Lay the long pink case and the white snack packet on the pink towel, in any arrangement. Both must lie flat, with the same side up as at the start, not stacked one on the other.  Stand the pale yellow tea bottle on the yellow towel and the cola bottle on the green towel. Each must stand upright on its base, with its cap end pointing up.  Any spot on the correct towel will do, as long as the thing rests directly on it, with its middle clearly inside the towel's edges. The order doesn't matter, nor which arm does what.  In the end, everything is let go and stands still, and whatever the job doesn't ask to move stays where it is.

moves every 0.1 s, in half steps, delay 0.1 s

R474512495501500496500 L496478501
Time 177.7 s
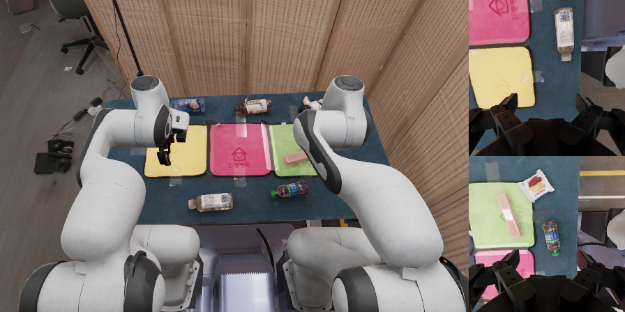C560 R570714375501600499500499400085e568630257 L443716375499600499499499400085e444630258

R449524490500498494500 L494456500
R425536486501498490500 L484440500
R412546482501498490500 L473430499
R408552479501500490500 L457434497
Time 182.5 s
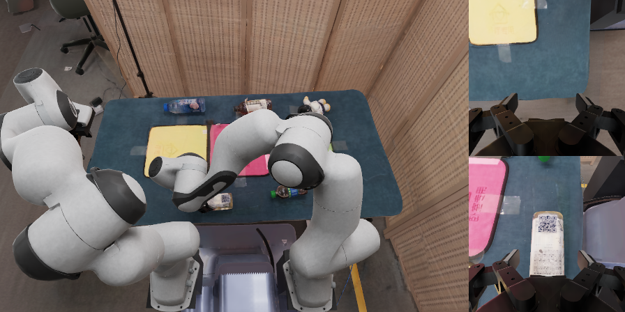C560 R477773357546589504510499400085e538640336 L369715380499600499499499400085e435622285

hold
hold
hold
hold
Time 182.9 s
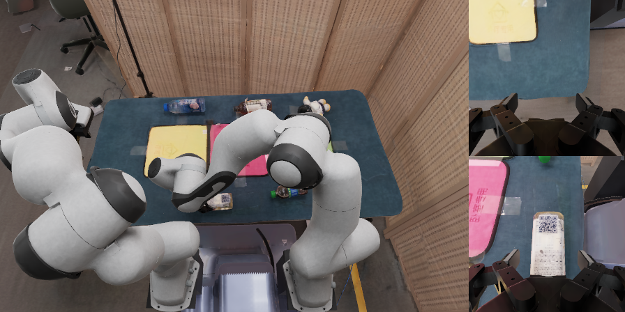C560 R477773357547588504509500400085e537640336 L368716380499600499498499400085e435622286

hold
hold
R501524504
R500548508
R498564508498502499500
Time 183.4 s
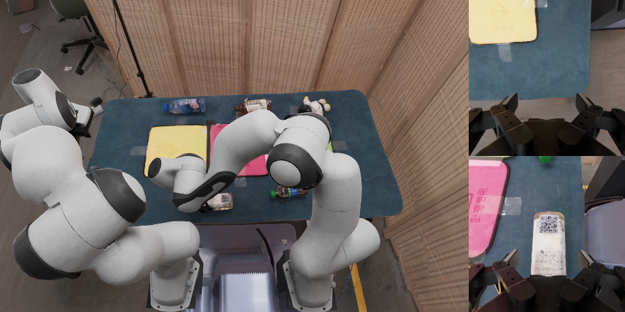C560 R477774358548588505510501400085e537642337 L368716380499600499499499400085e435622286

R495574505
R489568501
R487556501498502506500
R486540498498502506500
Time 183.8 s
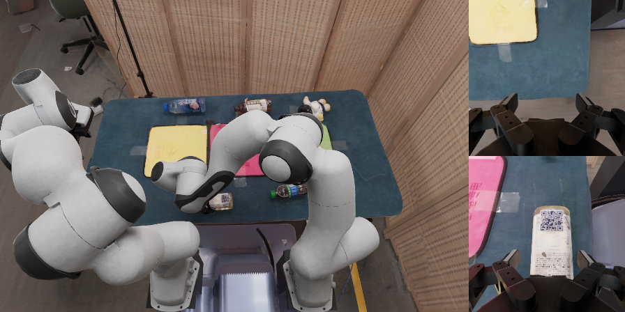C560 R478783359549587504509499400085e534646341 L368716380499600499499499400085e435622286

R486528498500500506500
R488516499500500506460
R488510499500500506460
R490506499500500506460
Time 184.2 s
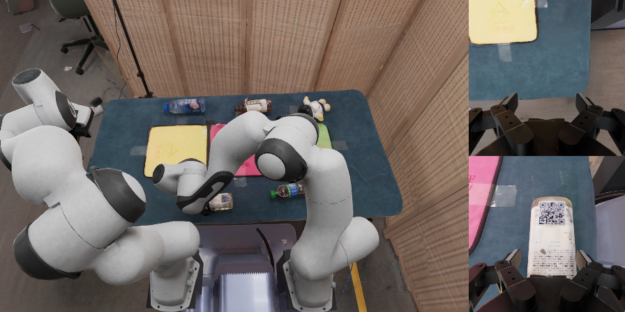C560 R478786359549587504509499400077e532648343 L368716380499600499499499400085e435622286

R490504499500500506460
R492504500500500506460
R493506502498500506460
R496496499498500506460
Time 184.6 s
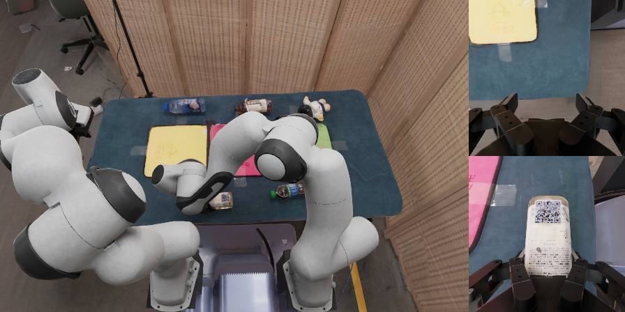C560 R477786358549587504509500400054e532648343 L368716380499600499499499400085e435622286

R497484495498500506460
R493462502498500516460
R490438508496500528490
R484420519495500542490
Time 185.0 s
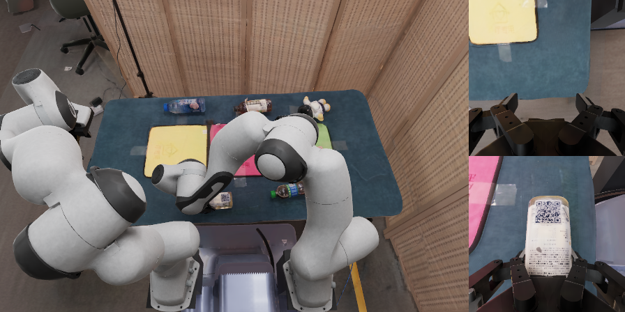C560 R476786359546589504508500400054e535646342 L368716380499600499499499400085e435622286

R486406529494500550490
R490404543498498553490
R493410548500498554490
R492422550500498554490
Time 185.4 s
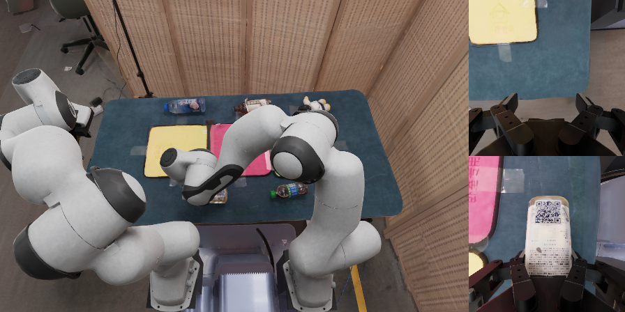C560 R470778364525597500508498400054e542640339 L368716380499600499499499400085e435622286

R488430551500498554490
R483438553500498554490
R480444557500498554490
R475448561500498554490
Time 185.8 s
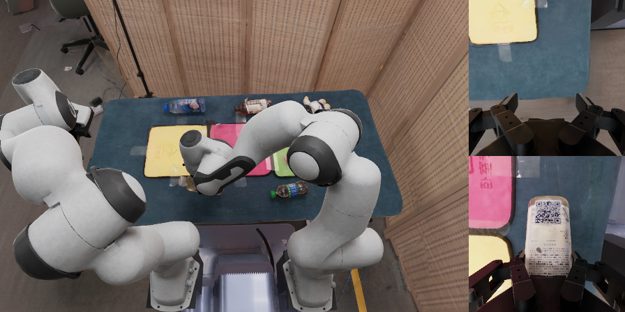C560 R466769373496600497508497400054e552635336 L368716380499600499499499400085e435622286

R472452563502498554490
R467456566501500556490
R459462565499500558490
R455466566498500560490
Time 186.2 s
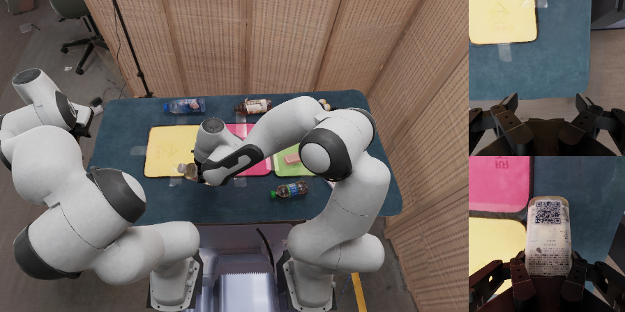C560 R462765383472596496509499400054e561637341 L368716380499600499499499400085e435622286

R452468570496500561490
R447468572495500563490
R443464578495500565490
R438462582496502567490
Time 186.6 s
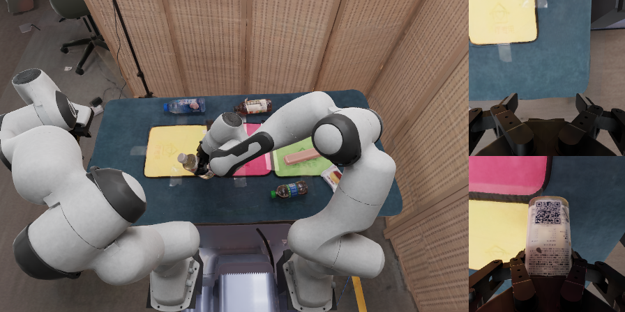C560 R458764391450586493510498401054e571647352 L368716381499600499499499400085e435622286

R437460586496502567490
R436462588495504569490
R436462590495504569490
R438468591498504568490
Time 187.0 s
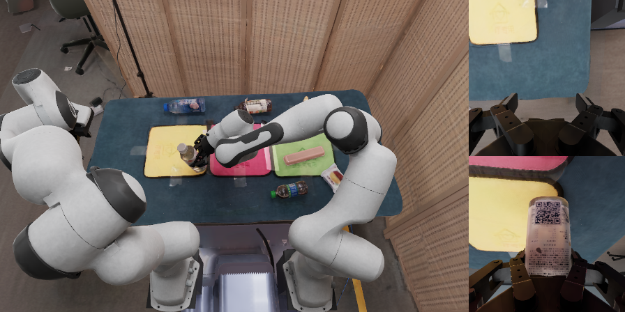C560 R452764399432573490511497401054e581663363 L368716381499600499499499400085e435622286

R443472588498506566490
R455470573500506552490
R469478554502506538490
R481482538503506526490
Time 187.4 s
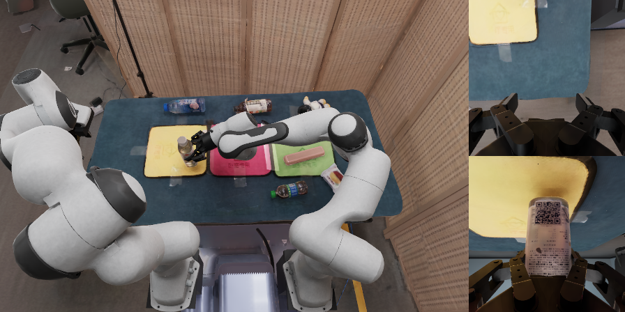C560 R445768408417554488512496401054e589687371 L368716381499600499499499400085e435622286

R490472528505504518490
R496472524506504514490
R498476522508504510490
R500474521508504508490
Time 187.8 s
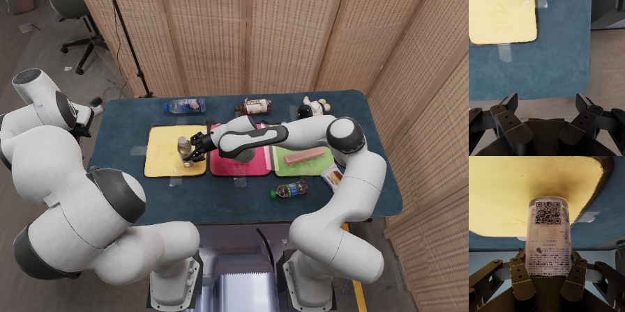C560 R444770409414550488512496401054e590695372 L368716381499600499499499400085e435622286

R500478521508504508490
R500480521508504508490
R502480521508504508490
R502486521509504507490
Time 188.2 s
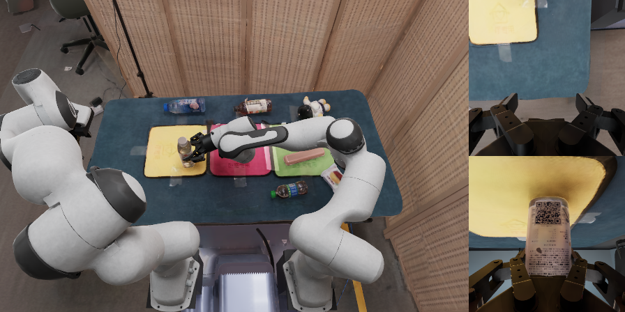C560 R444771409414550488512496401054e590696372 L368716381499600499499499400085e435622286

R502490521507506506490
R502494521507506506490
R502498521507506506490
R502496521507506506490
R503496519507504506490
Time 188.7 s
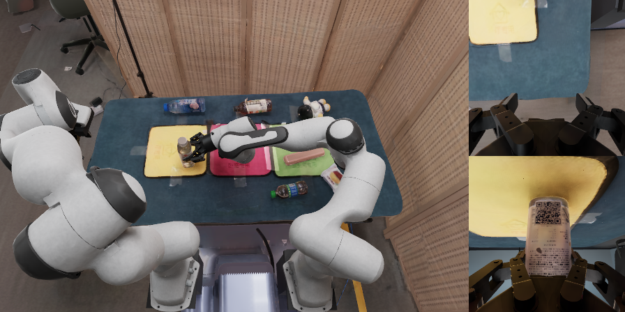C560 R444771409414549488512496401054e590697372 L368716380499600499499499400085e435622286

R503496519507504506490
R505496520507504506490
R505496520507504506490
R505496520507504506490
R505496520507504506490
R505496520507504506490
R503498511507504506531
R502500501507506504531
R502500499505504504531
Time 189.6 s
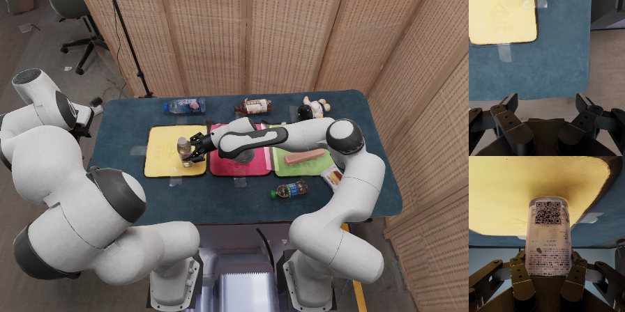C560 R443771409413548489511498401061e590699372 L368716380499600499499499400085e435622286

R503498497504504501524
R519484497502502501515
R535474501502502501507
R560460502
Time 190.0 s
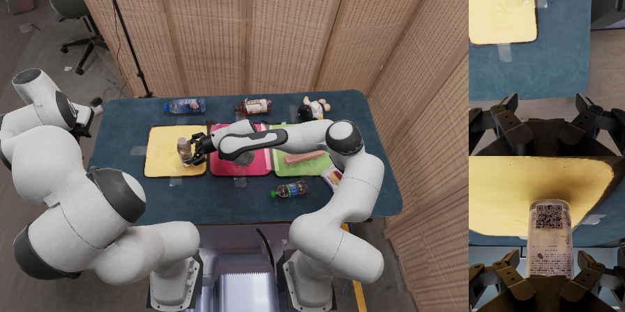C560 R443773409412547490510498401085e591700372 L368716380499600499499499400085e435622286

R582446502
R599444494504502495500
R612450485503504490500
R617464474501508482500
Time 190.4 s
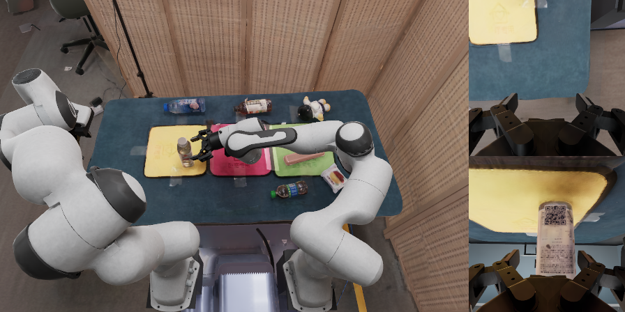C560 R454767413411545494506499400085e600697369 L368716380499600499499499400085e435622286

R617474468501512475500
R615482465500516471500
R616486464498520468500
R618494464497520466500
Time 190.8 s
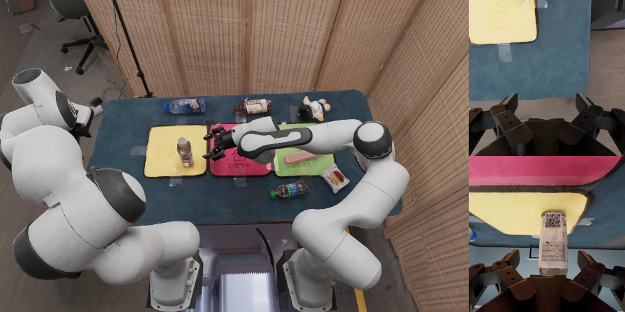C560 R467764412414550500500501400085e609687363 L368716380499600499499499400085e435622286

R622500465497522466500
R626506466495524465500
R627508467495526465500
R628508465493526465500
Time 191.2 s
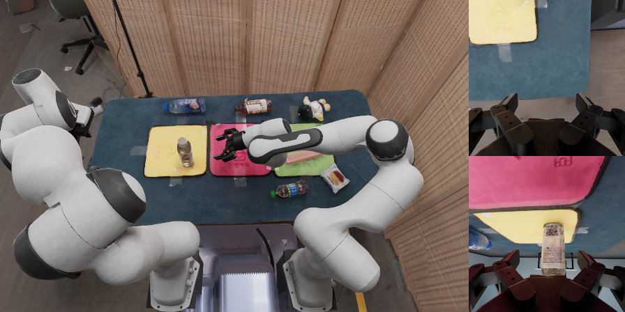C560 R481763410419559508491500400085e613674356 L368716380499600499499499400085e435622286

R628508465493526467500
R626506464493526467500
R624506466493526467500
R622506463491526466500
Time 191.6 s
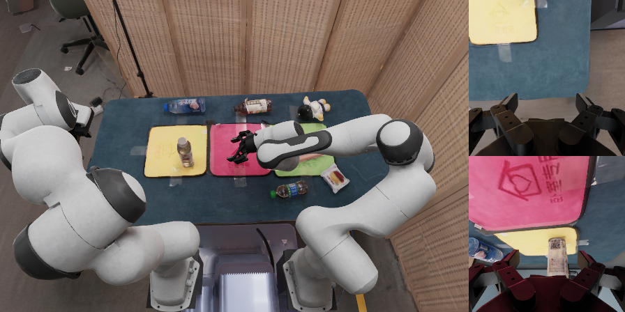C560 R495764408426566514482500402085e614663348 L368716380499600499499499400085e435622286

R622508463491528466500
R622508463490528468500
R624510464490528468500
R625512462488528468500
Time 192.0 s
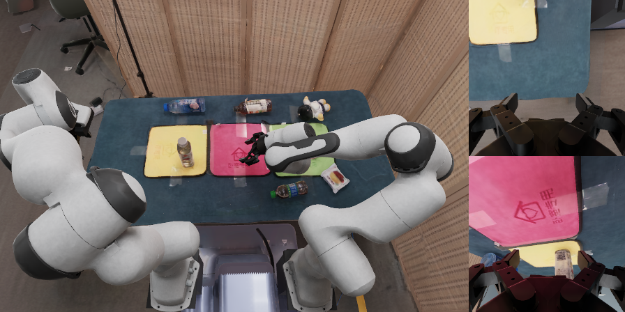C560 R509764407434573519472500404085e614652339 L368716380499600499499499400085e435622286

R625514462488528468500
R623518459486528467500
R622522457484526467500
R622524455482526468500
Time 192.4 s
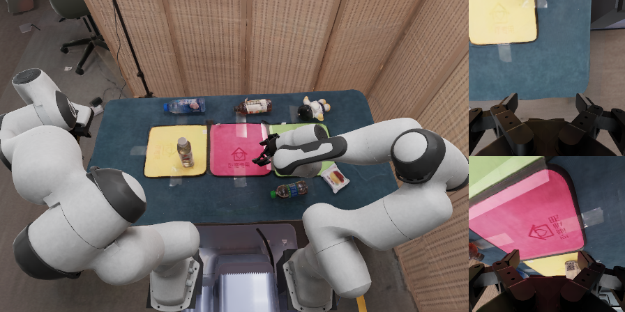C560 R526764405445580525460500408085e612643327 L368716380499600499499499400085e435622286

R622524455482526468500
R622526455482528468500
R622528455479528469500
R620530454479528469500
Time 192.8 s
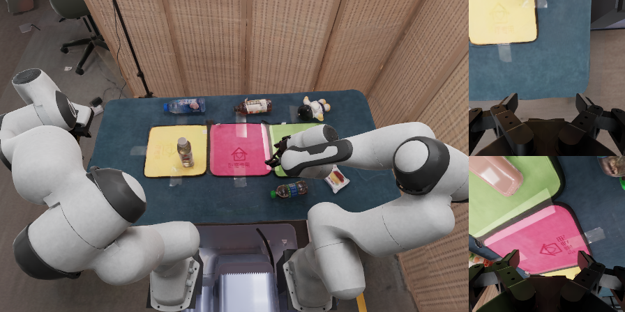C560 R539764403454585526452500412085e609637319 L368716380499600499499499400085e435622286

R620530454479528471500
R619530454477528471500
R619532454477528471500
R617532453476528473500
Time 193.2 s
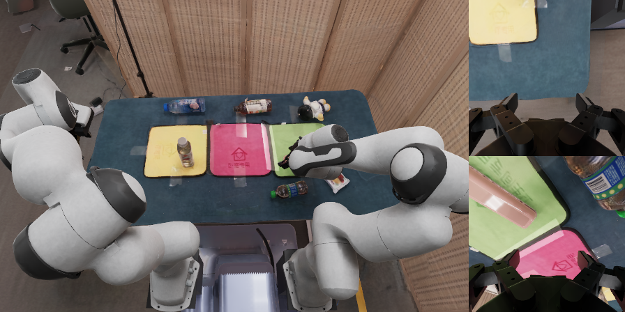C560 R556765401465590525442500419085e603631311 L368716380499600499499499400085e435622286

R617532453476528473500
R615534453476528475500
R615534453476528475500
R614532455476528475500
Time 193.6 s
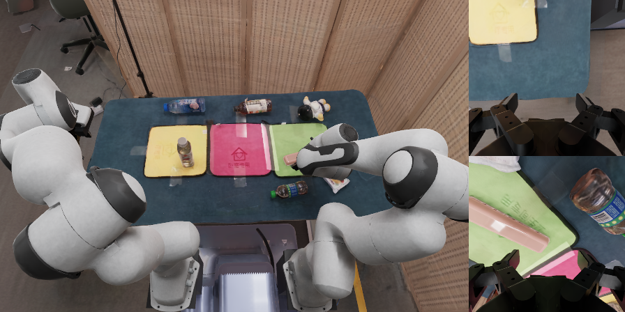C560 R569767398474594522435500424085e599629308 L368716380499600499499499400085e435622286

R613530459475530477500
R613530461473530476500
R615530461473530476500
R614530463473528476500
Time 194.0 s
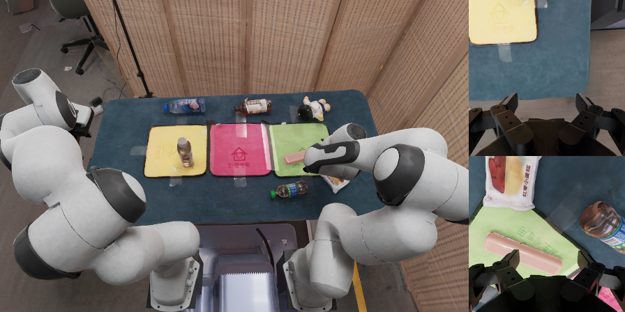C560 R585770395484597516426499433085e594627308 L368716380499600499499499400085e435622286

R612528464475528479500
R580520472480522482500
R573514477482520483500
R567514477482518483500
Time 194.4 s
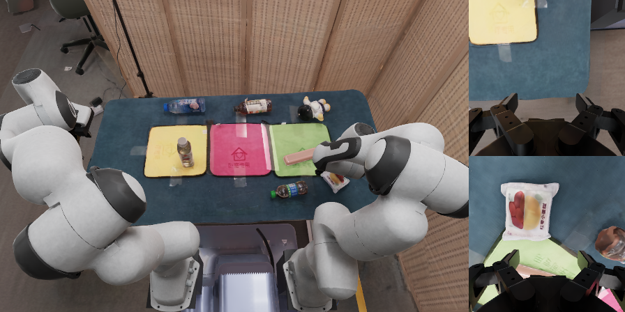C560 R597774392490599509420498440085e592627312 L368716380499600499499499400085e435622286

R565514474481518484500
R551508479487516488500
R540510482490514491500
R531512484491512493500
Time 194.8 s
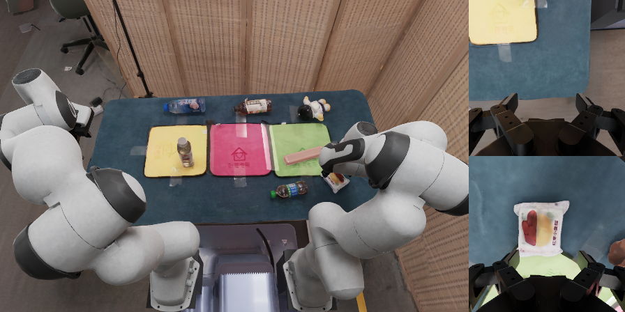C560 R605776390496600505417499445085e593628314 L368716380499600499499499400085e435622286

R525514484491510493500
R523514486491510495500
R520514487493510496500
R520512489493510496500
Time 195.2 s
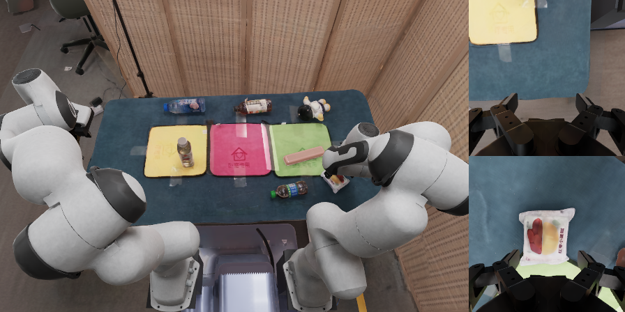C560 R608779389498600503416499446085e596629315 L368716380499600499499499400085e435622286

R520512489493510496500
R520510489493508496500
R515506490495508496500
R510502492495506496500
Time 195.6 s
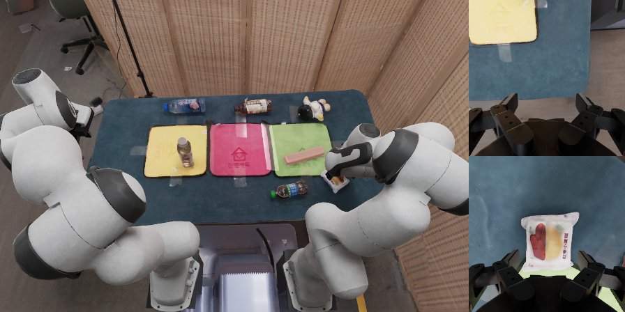C560 R610781389498600501415499448085e598630316 L368716380499600499499499400085e435622286

R507498491495506496500
R505496491495506496500
R505496491495506495500
R505496491497506495500
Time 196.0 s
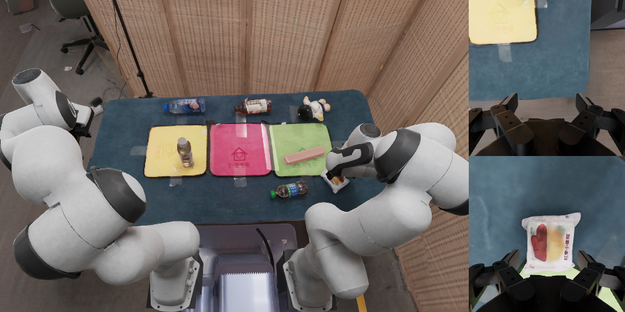C560 R611781389498600501415499448085e599631317 L368716380499600499499499400085e435622286

R505496491497506495500
R507494491
R507494491
R508492494
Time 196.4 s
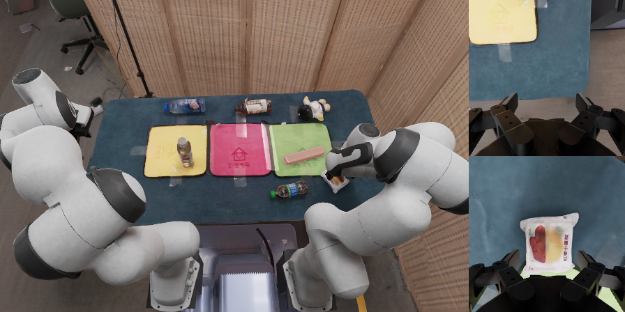C560 R611781388498600500413499450085e598631317 L368716380499600499499499400085e435622286

R504494495
R501496496
R497500495
R495502495
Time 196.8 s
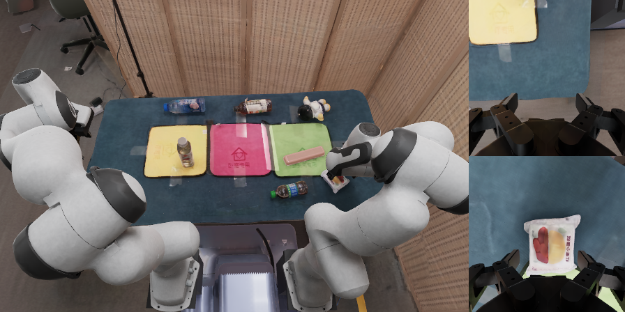C560 R612780388500600500413500450085e597630316 L368716380499600499499499400085e435622286

R497502497
hold
hold
hold
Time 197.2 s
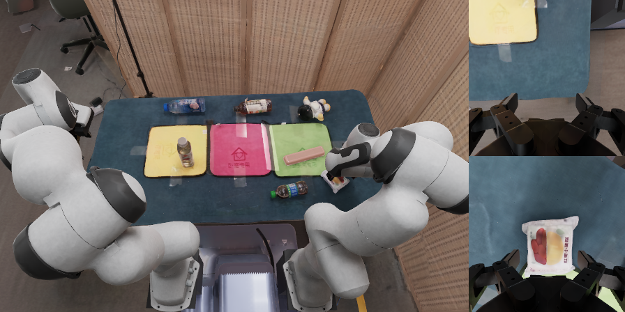C560 R611780388500600499413500450085e597630317 L368716380499600499499499400085e435622286

hold
R499520502
R498538501
R497550503
R492558508
R490556514502502507500
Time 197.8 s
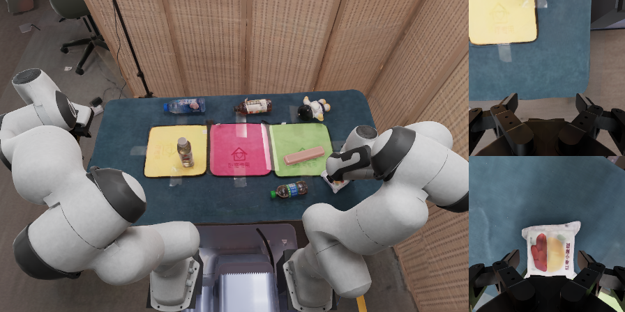C560 R612783386503600498413502450085e598631318 L368716380499600499499499400085e435622286

R491550516502502507500
R493540519502500507500
R495532519505500505500
R497524518505500505500
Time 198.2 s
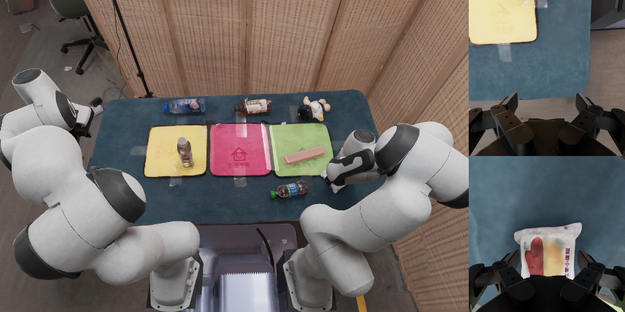C560 R611789386502600498413500451085e602634322 L368716380499600499499499400085e435622286

R498520516503500505500
R496516515
R496514515
R496514513
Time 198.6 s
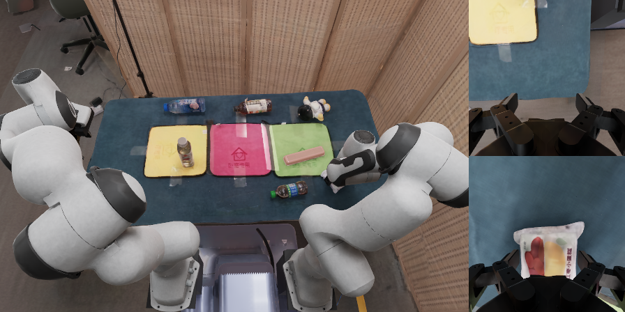C560 R612790386501600498413500451085e603635323 L368716380499600499499499400085e435622286

R496514513
R497514512
R498512508
R496506505501500502460
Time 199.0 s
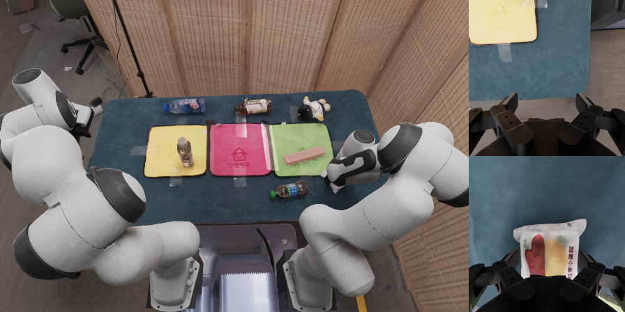C560 R611791387500600499413499451085e605636323 L368716380499600499499499400085e435622286

R498502501502500501460
R498498499502500501460
R499496498501500498460
R495484495500500500460
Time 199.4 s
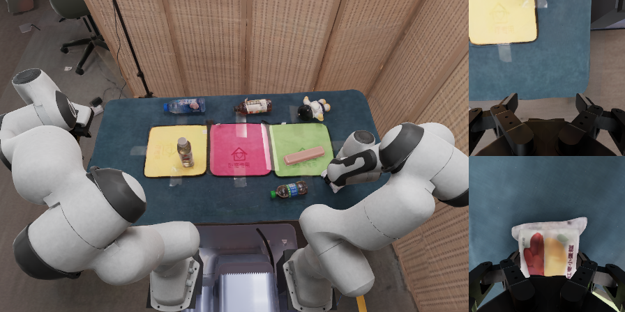C560 R611792388499600499413499451072e606637324 L368716380499600499499499400085e435622286

R494472492500500500460
R482448497500496500460
R475424499500492500490
R460416501499486498490
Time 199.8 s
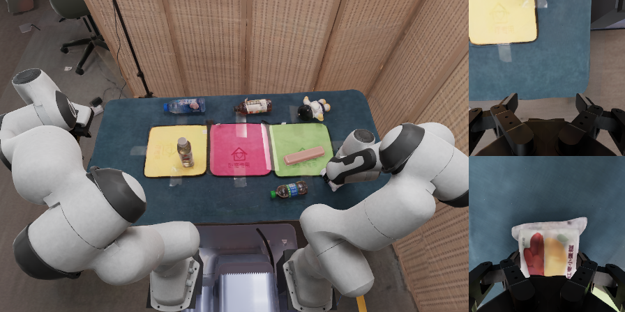C560 R608789391497600501413498450072e604635323 L368716380499600499499499400085e435622286

R451418497496482493490
R439432496494480490490
R431444495492478492490
R428458497492478492490
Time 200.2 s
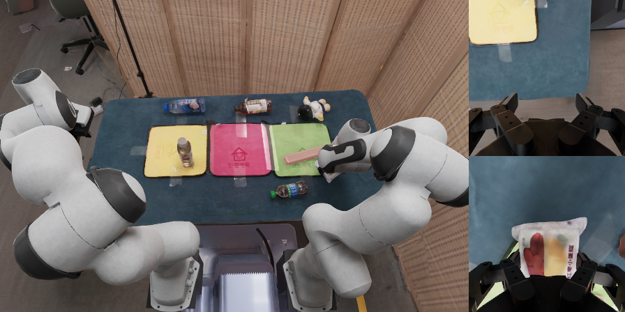C560 R600780396497600503417499444072e597631320 L368716380499600499499499400085e435622286

R429466501491478493490
R428472505493480494490
R426476511493480494490
R425478517493480494490
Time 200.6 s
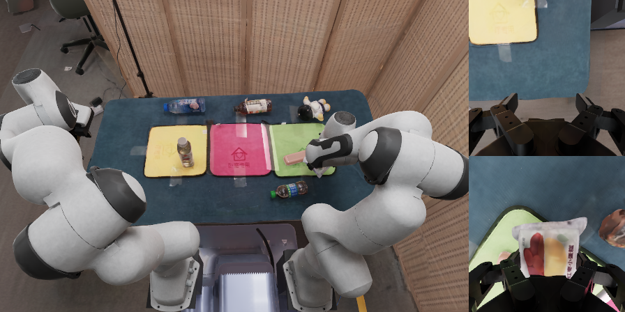C560 R587776400497600502423499436072e591629320 L368716380499600499499499400085e435622286

R426480521493480494490
R423482524493482494490
R420486526495482496490
R420492528495482496490
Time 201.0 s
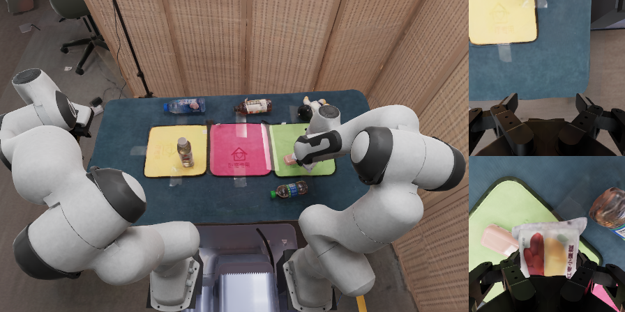C560 R574773405498600502431500428072e587629324 L368716380499600499499499400085e435622286

R420496528495482496490
R422500528495482496490
R423504531495482496490
R424506533495482496490
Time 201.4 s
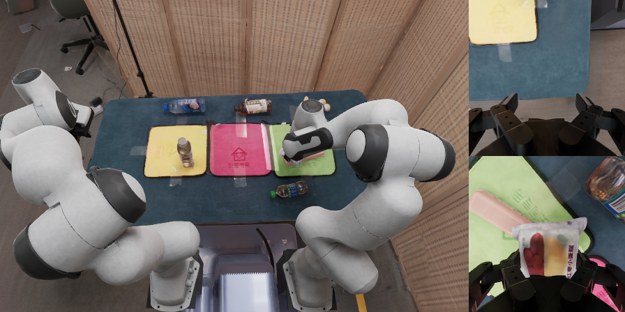C560 R560773411499600502438501421072e586631329 L368716380499600499499499400085e435622286

R424508535494482498490
R424508535494482498490
R423510537494482498490
R423512537495482496490
